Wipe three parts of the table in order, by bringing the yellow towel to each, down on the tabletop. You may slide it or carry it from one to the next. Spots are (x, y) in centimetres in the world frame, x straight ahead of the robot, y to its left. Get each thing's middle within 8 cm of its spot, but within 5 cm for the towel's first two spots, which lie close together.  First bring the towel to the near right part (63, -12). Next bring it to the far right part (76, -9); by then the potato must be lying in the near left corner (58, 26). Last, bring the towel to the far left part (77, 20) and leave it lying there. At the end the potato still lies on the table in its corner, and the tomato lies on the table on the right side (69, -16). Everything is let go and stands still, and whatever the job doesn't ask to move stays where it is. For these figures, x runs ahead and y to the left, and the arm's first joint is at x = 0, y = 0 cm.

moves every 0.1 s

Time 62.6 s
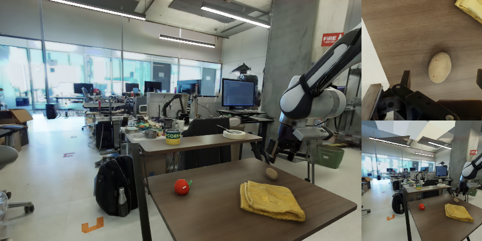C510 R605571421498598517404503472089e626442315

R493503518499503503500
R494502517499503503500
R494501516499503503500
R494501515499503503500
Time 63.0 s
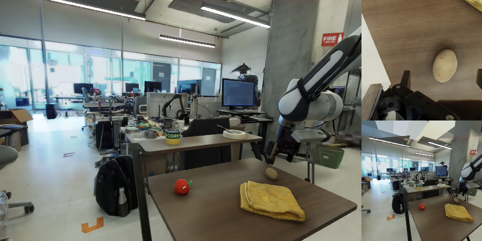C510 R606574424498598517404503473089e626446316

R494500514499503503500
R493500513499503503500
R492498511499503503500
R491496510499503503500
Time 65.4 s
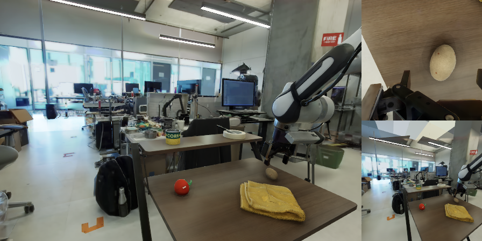C510 R603578426497599515403501475089e625452318

R495523504
R497521506
R498518506
R498512506
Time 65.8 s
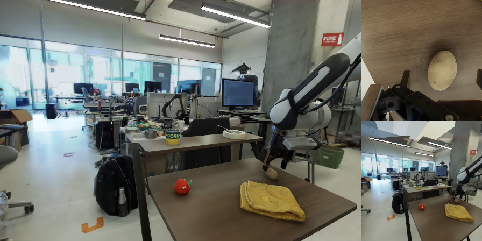C510 R603583426497599514403501475089e624457319

R498510506
R499510506
R499511506
R499512506
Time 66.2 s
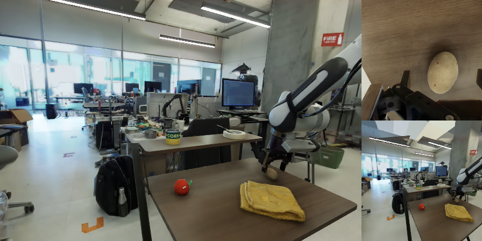C510 R602586427497599514403501475089e624459320

R500511506
R500508505500501501460
R500506505500501501460
R501503504500501501460
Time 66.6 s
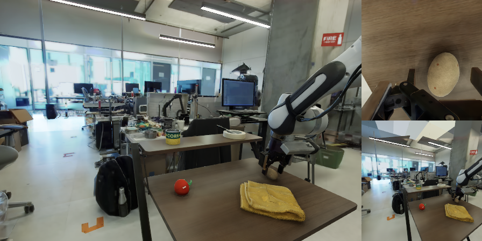C510 R602587428497599515403501475072e624461320

R501503503500500501460
R502502503500500501460
R502502502500500501460
R502502502500500501460
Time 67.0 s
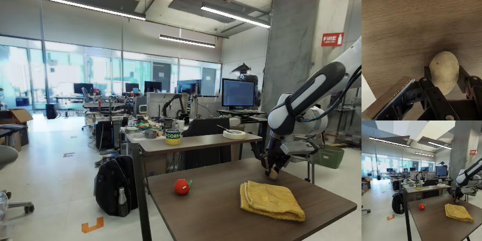C510 R602587428497599515403501476035e624462320

R501502501500500501461
R500502500500500501468
R499501500500500501468
R498500500500499501468
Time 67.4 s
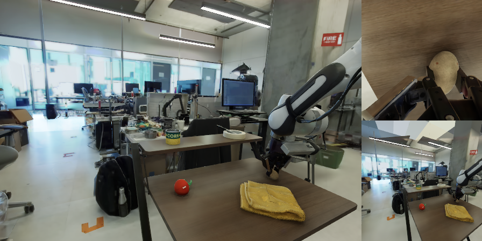C510 R603588428497599515403500476032e624462320

R498500500
R498500499
hold
hold
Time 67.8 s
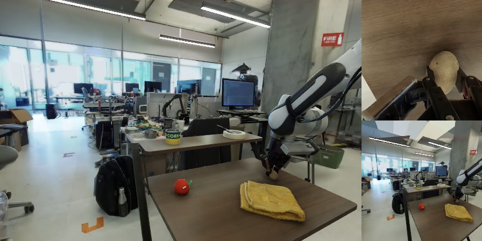C510 R602588428496599515403500476032e625462320

hold
hold
hold
hold
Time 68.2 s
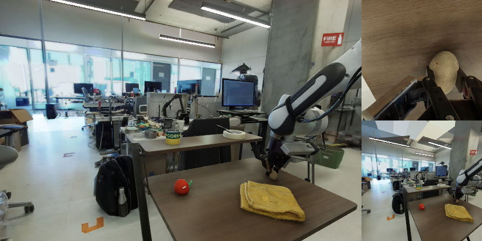C510 R602588428496599515403500475032e625462320

R498483497
R496467495500498500490
R487449485500497500490
R481435474499495500490
R475440462498495500490
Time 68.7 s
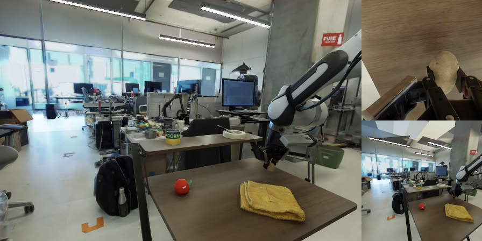C510 R599580429494598517404499473032e624457319

R472451453497495499490
R473463447497496499490
R485477456497497498490
R485485458498498498490
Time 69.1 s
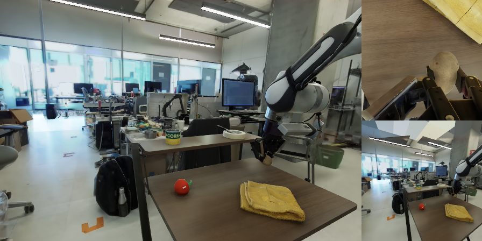C510 R588568419492599514406497467032e621443313

R484489459
R478491458500499499490
R483491466
R481491465501500499490
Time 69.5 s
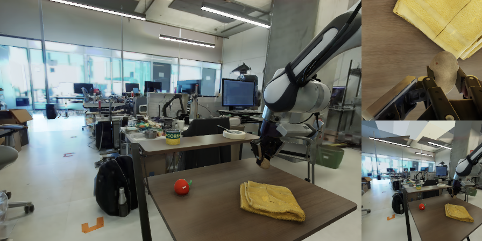C510 R581568409492599512407497463032e618438309

R480490464
R476490461501501500490
R482490468
R482490467502501500490
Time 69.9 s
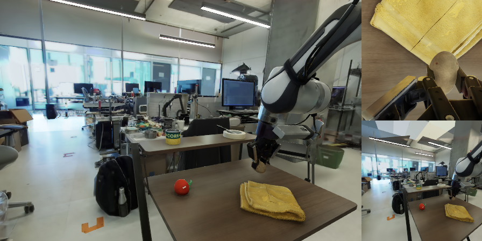C510 R573568401491599511408496461032e615434306

R481490466502501499490
R477491461502500499490
R483491468
R482491468501501499490
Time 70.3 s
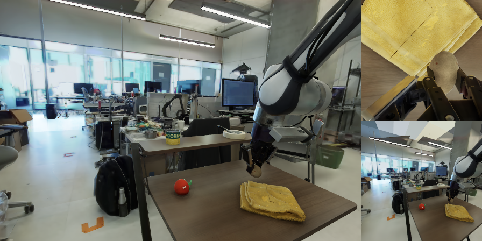C510 R566568393490599511409496459032e612432303

R481490467501501499490
R478490464502500500490
R484490471
R483491469
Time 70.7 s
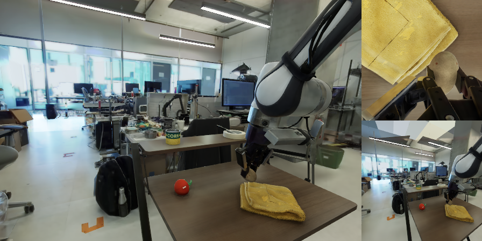C510 R558568384490599510410495457032e609430299

R482491467502501499490
R477491463502500499490
R483491471
R482491470502500500490
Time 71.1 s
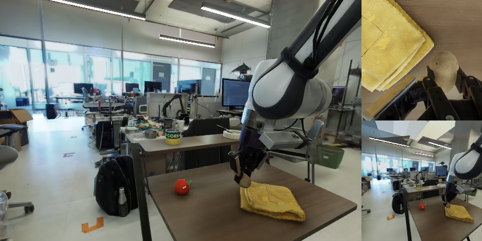C510 R549568374489599510411494455032e606428295

R482491470
R479491466502500500490
R485491472
R483495471
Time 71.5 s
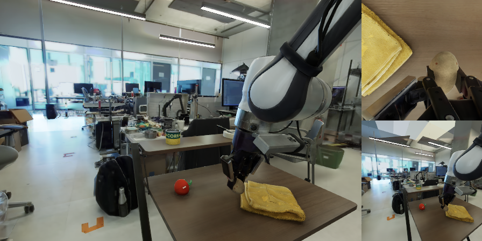C510 R541568366488599509412494453032e603427292

R482498470502500499490
R479502467502499499490
R485501475
R486510477
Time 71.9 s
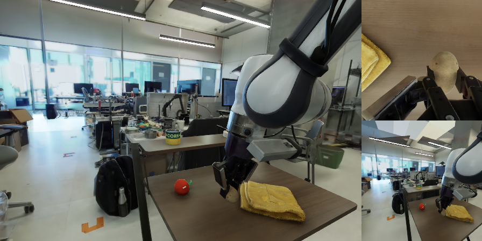C510 R534569357488599508413493450032e600427289

R487519480503501500490
R486527481503502500490
R489525485503502500490
R491526490503502500490
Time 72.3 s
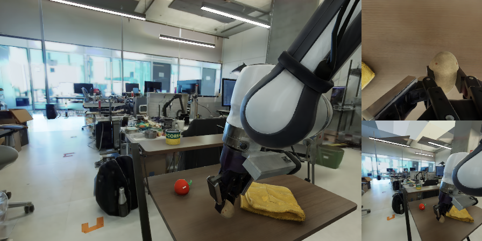C510 R530575351488599508414493450032e596430288

R493523496503502500490
R494521499503502500490
R494519501503502500490
R493516502503502500490
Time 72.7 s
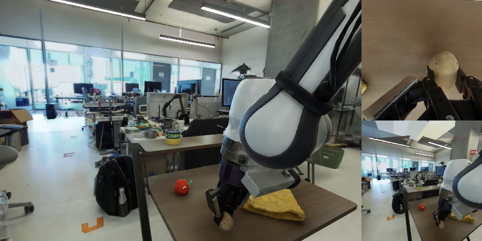C510 R530582349488599508414494449032e594434289

R494510502503502500490
R494508503503503500490
R495507503503503500490
R495508503503502500490
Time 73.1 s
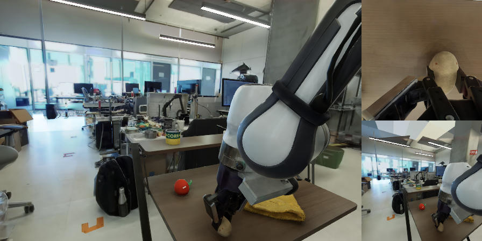C510 R529585348488599508414494450031e592437289

R496510503503502500490
R496510503503502500490
R497508503503502500490
R497505503502502500490
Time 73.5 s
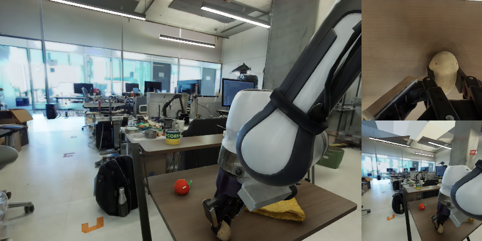C510 R529587348488599508414494449031e591438290

R497502503502502500538
R497500504502502500538
R497500503502502500538
R498500503502502500530
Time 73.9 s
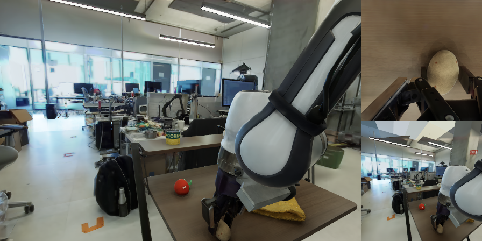C510 R528587348488599508414494450052e591439290

R498500502502502500521
R499500502502501500513
hold
R502500502
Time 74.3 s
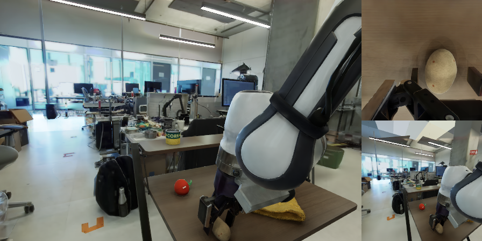C510 R527587348488599510413494451069e591439290

R502500502
R502500501
hold
hold
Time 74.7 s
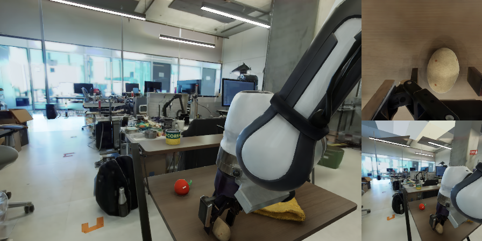C510 R528588349488599510413495451070e590439289

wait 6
R505483502
R509465505501500500500
R519446511
R529431514502500499500
R540438515501500498519
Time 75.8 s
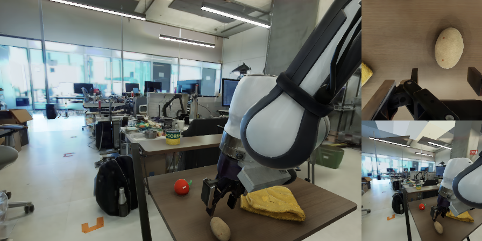C510 R530576355487598515412496452071e594433288

R548451513499499498519
R551466511498498498517
R541479505497498498508
R540487508497498498500
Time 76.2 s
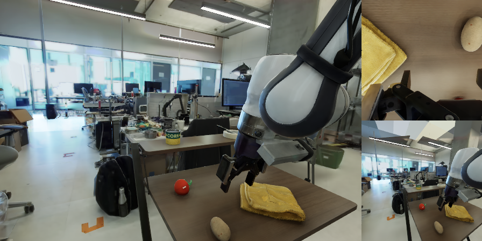C510 R541568362488598517412497453089e601425287

R539491510497497498500
R542492514498497498500
R535492511498497499500
R536492513498497500500
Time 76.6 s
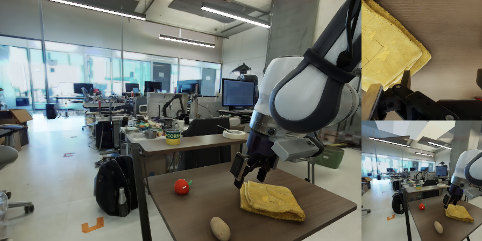C510 R553567368490598517411499453089e605424290

R536492514499497500500
R539492517499497500500
R531492512
R530496513499497501500
